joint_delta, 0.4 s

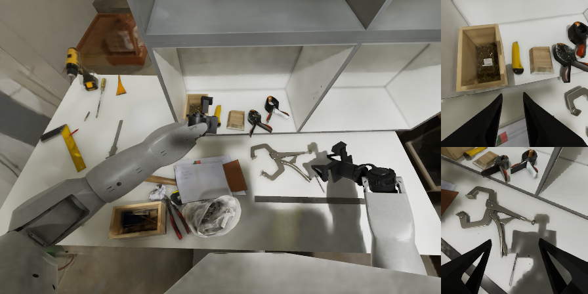R joints 21 -17 -18 111 13 -37 53, 448 -356 114, 61 35 -71, 50 -87 0, 85. L joints 33 41 -59 -101 87 34 -50, 617 112 152, 61 -11 -79, -17 -99 1, 36. Torso joints -66. Base. Head 0 62. Camera 159 60 798, 47 0 -88, 0 -100 0

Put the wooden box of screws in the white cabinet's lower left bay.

R500500500500500500500501 L492510499483498496501499 B500500500
